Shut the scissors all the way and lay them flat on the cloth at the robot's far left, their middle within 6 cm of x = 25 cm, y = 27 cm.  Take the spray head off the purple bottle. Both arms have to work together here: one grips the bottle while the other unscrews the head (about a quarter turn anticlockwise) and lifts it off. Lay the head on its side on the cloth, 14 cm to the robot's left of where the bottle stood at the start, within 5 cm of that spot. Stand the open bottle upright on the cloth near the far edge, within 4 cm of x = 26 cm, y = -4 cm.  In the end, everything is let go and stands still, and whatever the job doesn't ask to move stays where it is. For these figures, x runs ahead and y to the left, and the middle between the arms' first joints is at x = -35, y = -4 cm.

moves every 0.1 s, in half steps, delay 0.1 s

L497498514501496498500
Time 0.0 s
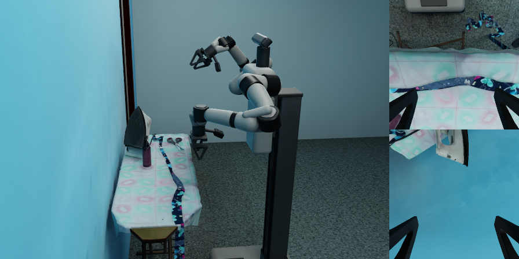C520 R497602762422562490480461410089e584630808 L504680656500600503511503401089e569619601

L492494532502494496500
L485488567504488493493
L474482588505482491493e444526529
L466476620508478489492e424528541
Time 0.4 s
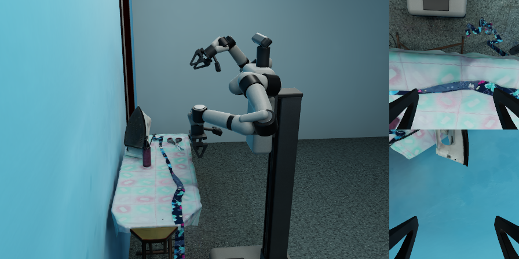C520 R497602762422562490480461410089e584630808 L504680663507600503518502402085e564623603

L452468624505474491500
L451464635507474490494
L459468637507476488500e402492566
L456468635507474488494e403488573
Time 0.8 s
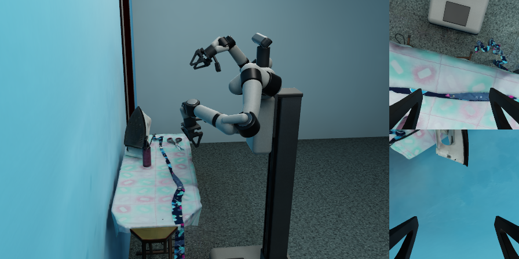C520 R497602762422562490480461410089e584630808 L499678687517598509537502407076e549627613

L458464639508474489500
L463472639510470490500
L469486635511466488500e435504583
L473506624515456490495e453500572
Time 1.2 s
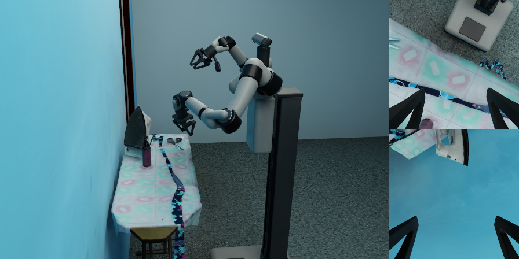C520 R497602762422562490480461410089e584630808 L491674712525595517558500418072e533629628

L469512615517448493500
L473526606519440494495
L479540604522434493500
L485550601522432493500e507566567
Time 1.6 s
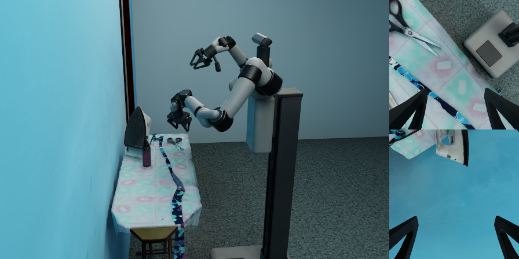C520 R497602762422562490480461410089e584630808 L484679733518591536585503448066e528634642

L482546602523432494500e515570578
L481540603523434494500
L481540603524434493495
L482540602522442493495
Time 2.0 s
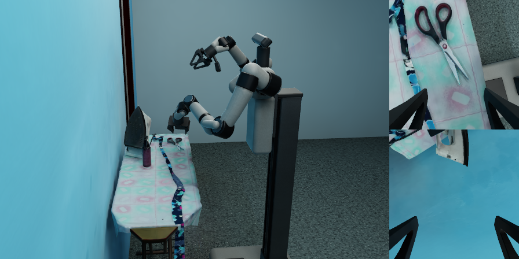C520 R497602762422562490480461410089e584630808 L480690751499585552600504495064e531647657

L484538603519450494500
L481528587514466496500
L486520578511478497500
L483510554506488501500
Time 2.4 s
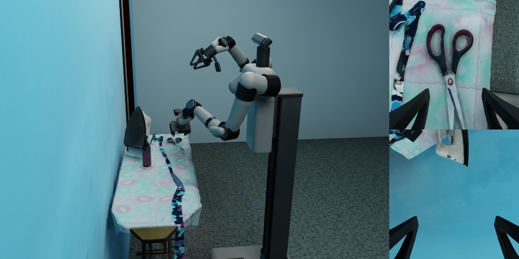C520 R497602762422562490480461410089e584630808 L478700769486581557597500524061e539657677

L487500541505496503500
L491494520
L491492509
L492492502
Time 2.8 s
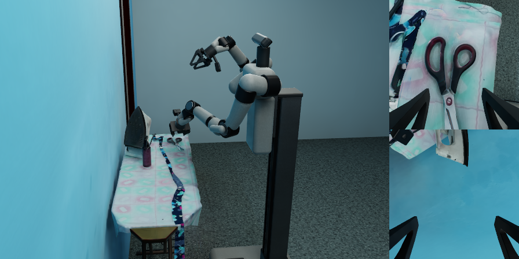C520 R497602762422562490480461410089e584630808 L477701775484580558596499527061e539657684

L492492502
L492492502
L492492502
L494494503
L496496503
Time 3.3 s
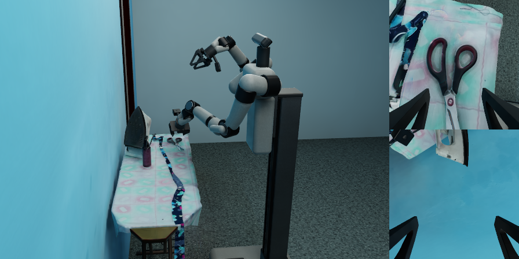C520 R497602762422562490480461410089e584630808 L476701775484580558596500527061e539657684

hold
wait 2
L495514502500498500495
L490526506500498500495
L492546507
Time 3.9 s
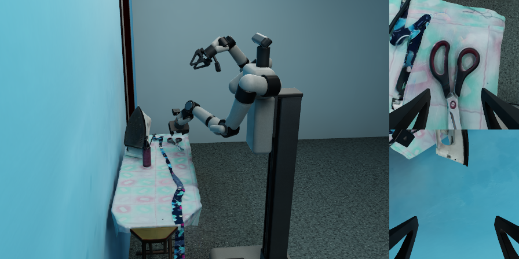C520 R497602762422562490480461410089e584630808 L475702776482579559596500528057e540657685

L491556509
L494548506
L501534503
L501518503
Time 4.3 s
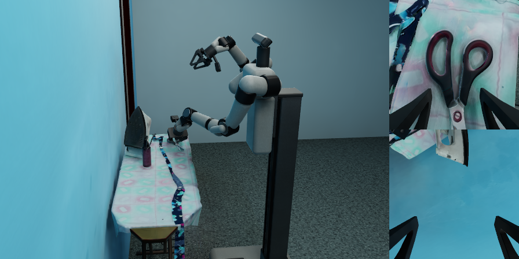C520 R497602762422562490480461410089e584630808 L473712777483580558596500528056e540656687

L499510502
L500506500501500498460
L503504499499500497460
L503502499498500499460
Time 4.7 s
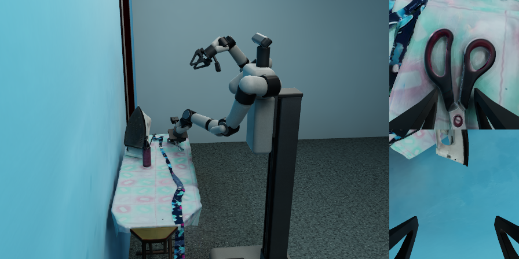C520 R497602762422562490480461410089e584630808 L473713777482579559596500529035e540656688

L503502499498500499472
L503502499500500500472
L503502499500500500472
L503502499
L503504499
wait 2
L501494498
L502486496
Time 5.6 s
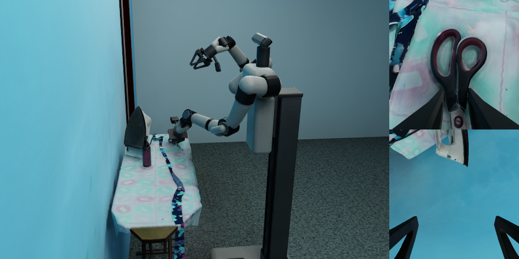C520 R497602762422562490480461410089e584630808 L473713777482579559596500529028e540656688

R495510502494502499487 L503472481
R489520503488502498487e503526490 L505464469500500500490
R475544509472506497492e516542483 L508466438498496499490
R467552512462508498500 L508466416498492499490
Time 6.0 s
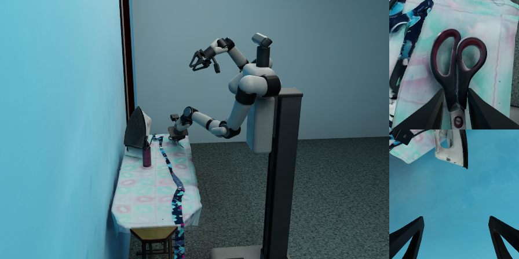C520 R496605762423562486479455413075e586633807 L473707773481579559595499531028e542659683

R457576518451512494500 L513476389497490501490
R449596520441512491500 L515484374497488501490
R443608522435514490500 L516490363496486498490
R442608524432516491500 L515490361496486498490
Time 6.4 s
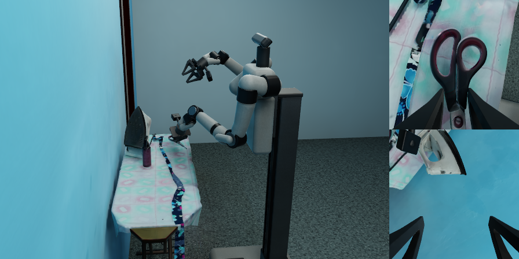C520 R486620765424557469472428436075e592642802 L476701752476579557592500539028e547664667

R441608521432514491500e510544476 L516488363498486499490
R440608523430514490500e495546479 L521490366499486497490
R437596525431518493500 L522492365499484497490
R440592520434518492500 L521488366499484497490
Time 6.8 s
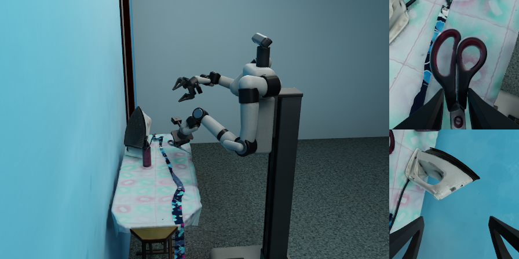C520 R474644768424543451461410481075e594649798 L478697725470579554587501549028e557666649

R450590496436516489500 L522488369497486496490
R458582478439516488500e477540474 L524488370497486496490
R472566447439518486500e488550458 L515490370499486497490
R478556434439522483500 L510494374499486497490
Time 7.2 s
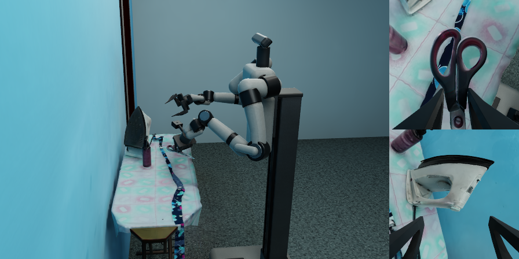C520 R464663765421526444453416528075e591655795 L480693698464579550581500559028e568665635

R493548410441522482500 L493502381499486497490
R500542394442522481500 L477502390501486498490
R504540386441522478500 L456508391502486501490
R503542393441522478500 L444514391500484500490
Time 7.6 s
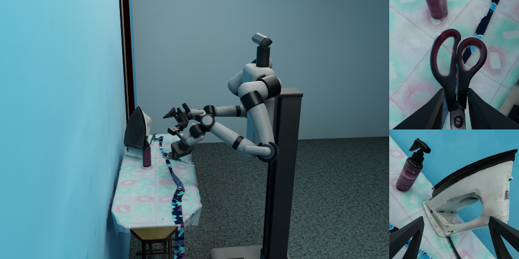C520 R464676746416515448449445566075e592664784 L476692673458579545573500568028e575664629

R499540395445522480500 L440516391501484498490
R494542400448522479500 L434508397504484502490
R483546416457518482500 L424496392500484504490
R477542429465516486500 L426498395501484503490e448482491
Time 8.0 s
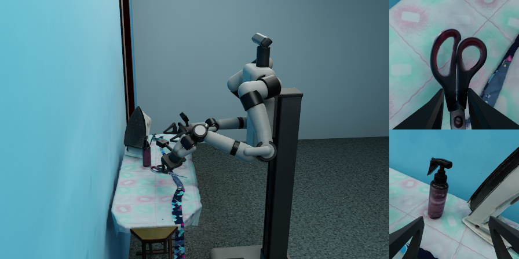C520 R465686723411510455454483587075e591671770 L465698650454580538564499577028e572663629

R471532448477512492500e466518453 L426498393503484504490
R471522460484508496500e466512466 L422494386500482504490
R475512480493504501500 L426498395500484504490
R479506489 L428500405500486504490
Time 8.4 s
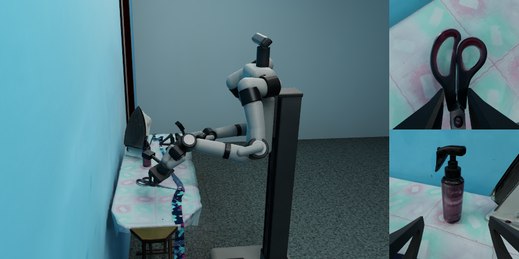C520 R460693713409510460459499591075e586675760 L453701627451581533554498584028e562659628

R487500495 L440510421500490504490
R495496497 L448516436499494506490
R499496497 L461522459500496504490
R499496497 L472526472
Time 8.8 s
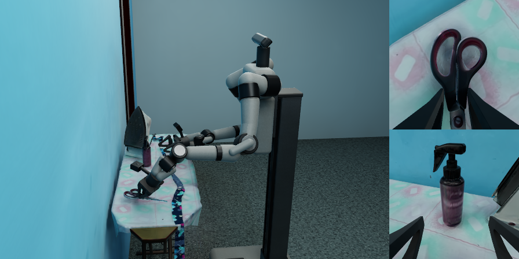C520 R458694713409510460460499592075e583675759 L444708612448580530548498588028e552654628

R499496497 L478516486
R499496497 L482508491
R498496499 L487500495
L492500498
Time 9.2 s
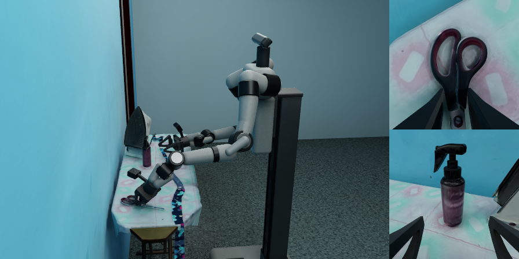C520 R458694712409509460460500592075e583675759 L441712609448580529547499588027e547652630

L494500499
hold
hold
L496496498
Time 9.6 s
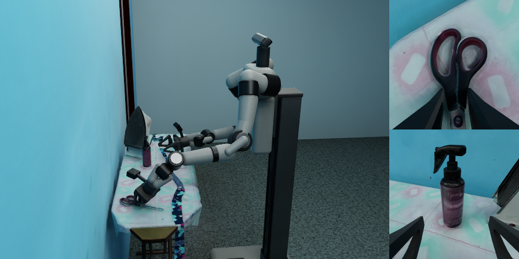C520 R458694712409509460460500592075e583675759 L441712609447580529547499588027e546652630

L498498499
R489508492 L498498499499500502522
R476516485 L498498499499500502522
R457526475 L498496499499500502521
R442530469
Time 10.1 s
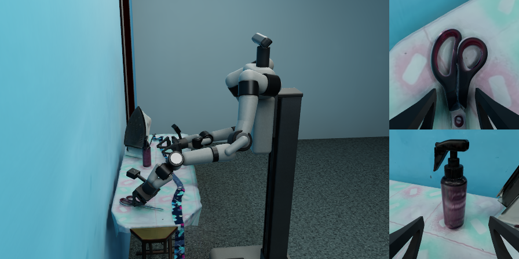C520 R455697710409509460460500592075e579676757 L440712609447580529547499588046e546652630

R439522470
R442510474
R450502478 L503492499
R457502482 L504480500
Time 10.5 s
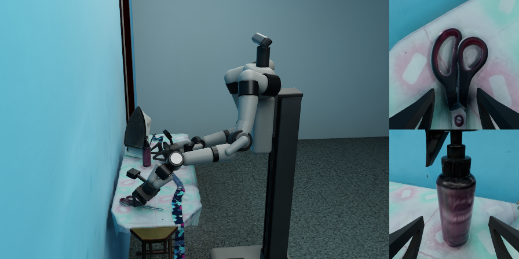C520 R444701705409509461461500592075e568676751 L440712609447579529547500588048e547652630

R472502489 L507456504501502498500
R482502495 L514442503501504498500
R492502498501500498492 L517436523497520496511
R497502501501500498492 L519440542495534493511
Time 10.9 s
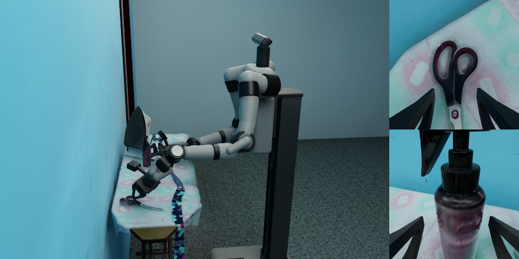C520 R439701702409509461460501592074e563675748 L441703611447579530550501587051e549652627

R499504502501500498485 L517446570490554488514
R501506503501500498485 L513446591489568487509
R500504504501500498485 L502430594485578494505
R500504504501500498485 L501426589484578496500
